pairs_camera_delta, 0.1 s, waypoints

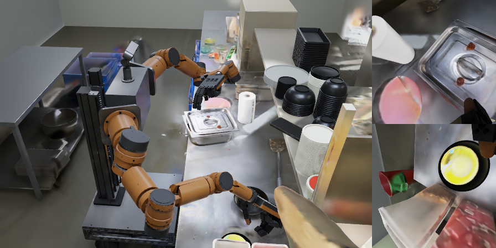R 300 454 1441, -47 85 23, -82 -52 24, 37, tips -95 -77 145, -94 -113 151, -71 -130 146, -38 -91 42, -19 -109 34. L 138 -144 2138, 7 81 58, 5 57 -82, 151, tips -94 47 167, -184 208 115, -159 232 111, -37 90 43, -19 109 34. Base. Camera 1324, 0 -83 -56

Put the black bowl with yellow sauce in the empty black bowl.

R: position x=+0 y=+0 z=+0 rotation rx=-0.1 ry=-0.1 rz=-0.2 grip=-1 thumb thumb_x=-1 thumb_y=+0 thumb_z=+0 index index_x=+0 index_y=-1 index_z=+1 middle middle_x=-1 middle_y=-1 middle_z=+0 ring ring_x=+0 ring_y=+0 ring_z=+0 little little_x=+0 little_y=+0 little_z=+0 | L: position x=+1 y=+0 z=-1 rotation rx=+0.0 ry=+0.0 rz=+0.1 thumb thumb_x=+0 thumb_y=-1 thumb_z=+0 index index_x=+1 index_y=-1 index_z=+1 middle middle_x=+0 middle_y=+0 middle_z=+0 little little_x=+0 little_y=+0 little_z=+0 | base forward=+0 left=-7 turn_left=-0.7
